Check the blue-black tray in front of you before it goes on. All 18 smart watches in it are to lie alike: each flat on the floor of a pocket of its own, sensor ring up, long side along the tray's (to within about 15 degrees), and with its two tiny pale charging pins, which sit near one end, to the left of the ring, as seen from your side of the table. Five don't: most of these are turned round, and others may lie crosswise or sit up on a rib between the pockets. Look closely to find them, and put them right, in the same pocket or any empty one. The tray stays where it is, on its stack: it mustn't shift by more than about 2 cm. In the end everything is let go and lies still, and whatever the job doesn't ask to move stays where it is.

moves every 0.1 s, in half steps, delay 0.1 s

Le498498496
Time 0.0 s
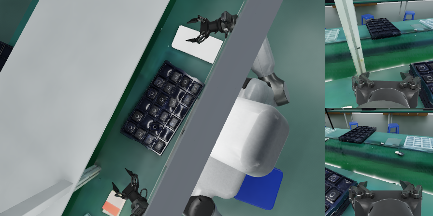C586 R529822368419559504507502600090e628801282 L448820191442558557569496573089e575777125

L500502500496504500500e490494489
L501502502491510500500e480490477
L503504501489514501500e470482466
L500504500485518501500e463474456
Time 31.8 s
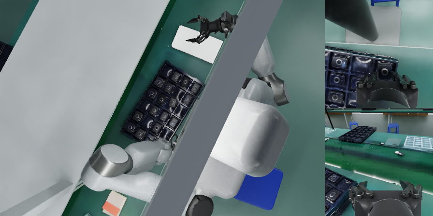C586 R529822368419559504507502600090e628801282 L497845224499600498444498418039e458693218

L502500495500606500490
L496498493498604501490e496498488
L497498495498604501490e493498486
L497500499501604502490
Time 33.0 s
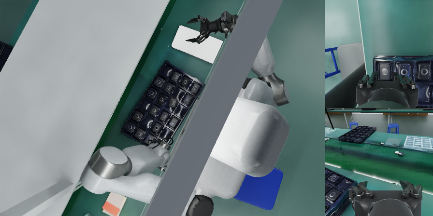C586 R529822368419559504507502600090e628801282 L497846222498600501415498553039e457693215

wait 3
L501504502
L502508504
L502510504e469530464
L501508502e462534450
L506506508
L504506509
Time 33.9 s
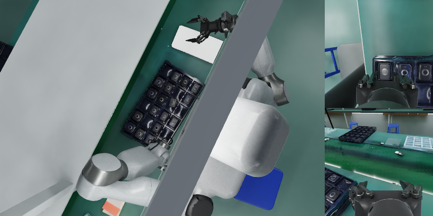C586 R529822368419559504507502600090e628801282 L497847222498600501415498553039e452697209

L503508505e472534462
L501512502e466544450
L504508504
L502508504
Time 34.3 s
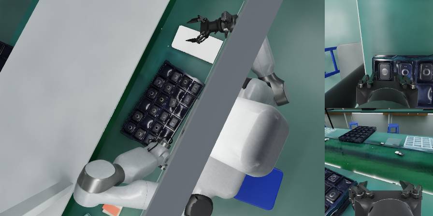C586 R529822368419559504507502600090e628801282 L497849223498600500415498552039e448703204

L501510502e483528475
L501508502e483530470
L504502503
L502500504
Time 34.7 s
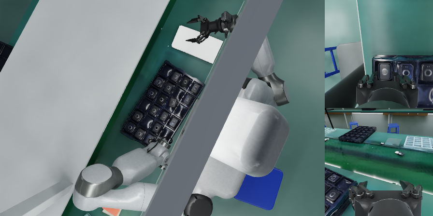C586 R529822368419559504507502600090e628801282 L497850223498600500415498552039e446706201

L501500502500502500514
L501500502500502500506
Le496508493
Le496508493
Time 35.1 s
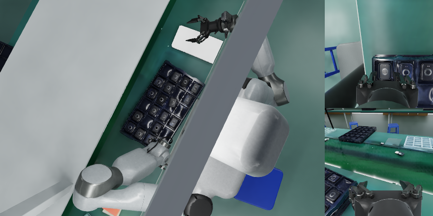C586 R529822368419559504507502600090e628801282 L497850223497600500415498553045e446706200

hold
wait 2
L500494500
L500486500
L500478500
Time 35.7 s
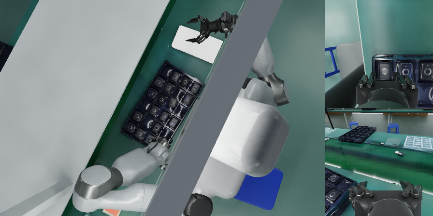C586 R529822368419559504507502600090e628801282 L498849223498600501415498553045e446705199

L500474500
L485458492498500501540
L471442486498500501540
L450448480501498502534
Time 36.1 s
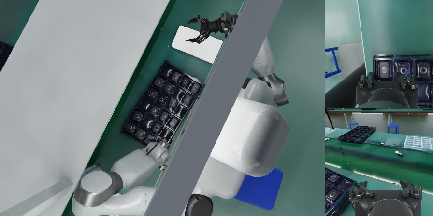C586 R529822368419559504507502600090e628801282 L495841222498600500415498553075e449696194

L446464476501498502515e537426457
L453476477501498502505e532442475
L459482480
L468486485
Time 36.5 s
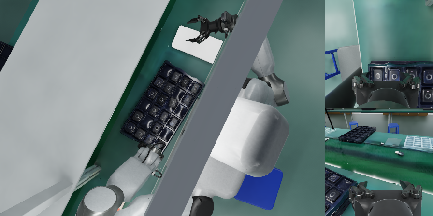C586 R529822368419559504507502600090e628801282 L486836218498600501415498553088e455684186

L472492489
L478500491
L480502492
L485502492
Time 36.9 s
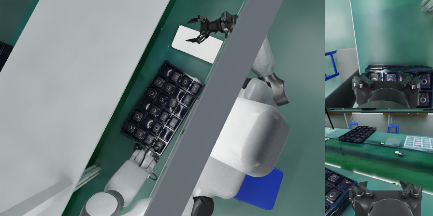C586 R529822368419559504507502600090e628801282 L482835216497600501415497553088e457681184

L486500494
L488500495
L487502495
L488502495
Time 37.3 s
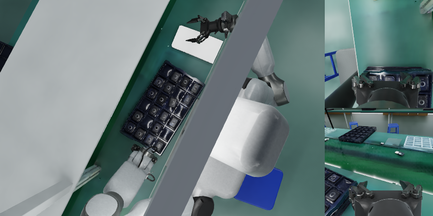C586 R529822368419559504507502600090e628801282 L480835215497600501415497553088e457681183

L490500494
L494500496
hold
hold
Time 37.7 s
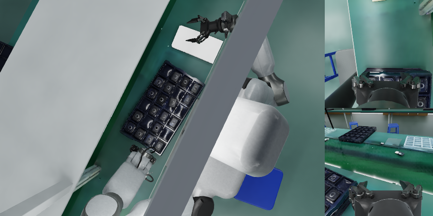C586 R529822368419559504507502600090e628801283 L479835215497600501415497553088e457681182

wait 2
R498498501e502498504
R488492504504496498500e505494515
R476482505507492496500e512488534
R462472505512486496500e517480552
R452468502515482495500e521472565
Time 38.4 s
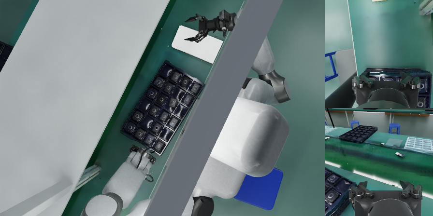C586 R525819369420559503502497600090e630799289 L479835215497600501415497553088e457681182

R441464498519478493500e522464581
R432462489520474490500e520454595
R425462479520470490500e517442607
R419466467521466488500e513430616
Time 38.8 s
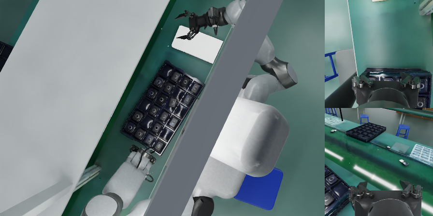C586 R511811368422563498485485598090e633790306 L479835215497600501415497553088e457681182

R419476453522464485500e504420621
R422484441522462485500e493410622
R429498428522462482500e484398622
R439510417522460480500e470388620
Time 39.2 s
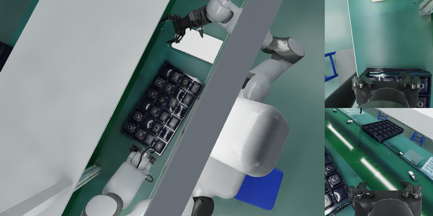C586 R495808357430571490461474588090e632773329 L478835215497600501415497553088e457681182

R451524406520458477500e455382616
R466538403519460475500e440378608
R483548402518462473500e425374597
R502556405520462472500e415374585
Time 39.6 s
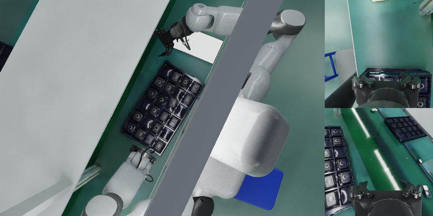C586 R486814338446582483436472571090e621751350 L478835215497600501415497553088e457681182

R519562412519462471500e403376570
R536568420516464470500e394380557
R549572431518466469500e387390542
R559564448519470471500e386394527
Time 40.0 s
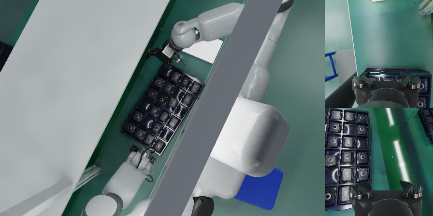C586 R492827322467593484416479551090e602728361 L478835215497600501415497553088e457681182

R565558459518472473500e387402516
R571554472518476473500e390412503
R568546484517478476500e393424495
R567542491516480479500e401436489
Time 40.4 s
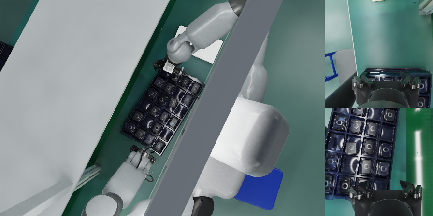C586 R504838315486599491407489534090e582711364 L478835215497600501415497553088e457681182

R562534498515482481500e412448485
R556526501513484482500e425458484
R545518505511488486500e438468484
R534512506508492489500e455476486
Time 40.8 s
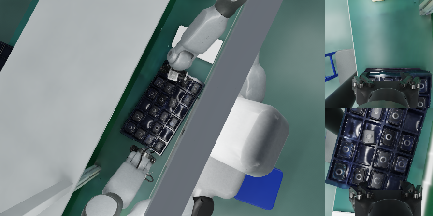C586 R515844315497600499403497524090e567702361 L478835215497600501415497553088e457681182

R521508503505496493500e473486491
R510504502e489494496
hold
hold
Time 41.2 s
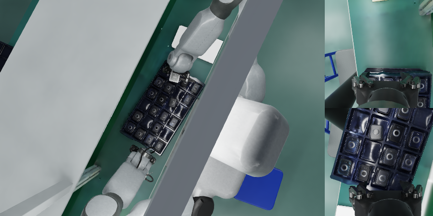C586 R517845316500600501403500522090e563700360 L478835215497600501415497553088e457681182

hold
hold
R502500499500516500460
R502500499500532500460
R500500496498536501465e500498500
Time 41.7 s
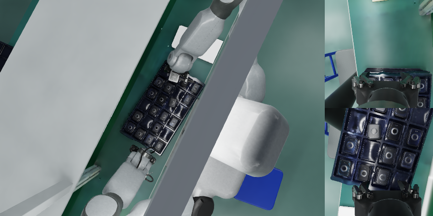C586 R518845317501600502406500533060e563700360 L478835215497600501415497553088e457681182

R498500496498538501484e478474486
R500502504501520502494
R497506504
R500510500e460476482
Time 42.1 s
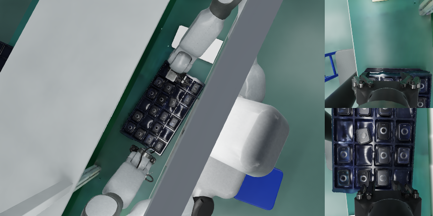C586 R518845317500600501412499548045e561698359 L478835215497600501415497553088e457681182

R499510498e448468477
R501508511
R496508506
R499512503e456482479
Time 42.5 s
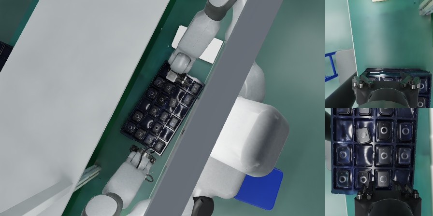C586 R518847317500600501412499548045e554695356 L478835215497600501415497553088e457681182

R498510501e448474472
R503508510
R498510505
R498508501e456484475
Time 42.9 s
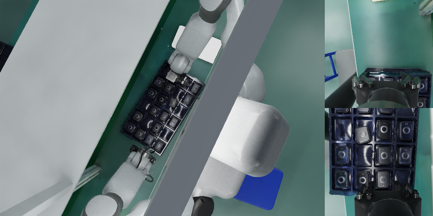C586 R518849317500600501412499548045e547692352 L478835215497600501415497553088e457681182

R497508499e448478468
R500508509
R500508504
R501510502e472496485
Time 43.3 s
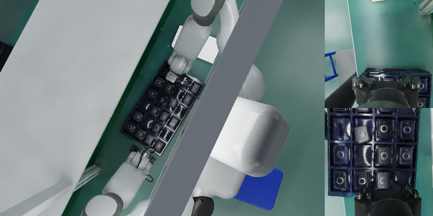C586 R518851316500600501412499548045e541691349 L478835215497600501415497553088e457681182

R498510501e468496480
R501508506
R499506503
R498504501
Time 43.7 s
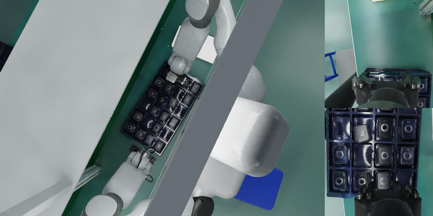C586 R518852316500600501412500548045e537690347 L478835215497600501415497553088e457681182

R496502502500500500484e486494489
R496500502500500500484e484492486
R497498504502500499489
R496498502500500500491
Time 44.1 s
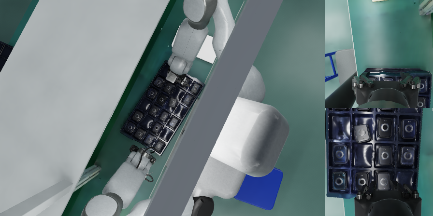C586 R518852316501600501412500548039e536690346 L478835215497600501415497553088e457681182

R496500502500500500491
R498500501500500500491
hold
hold
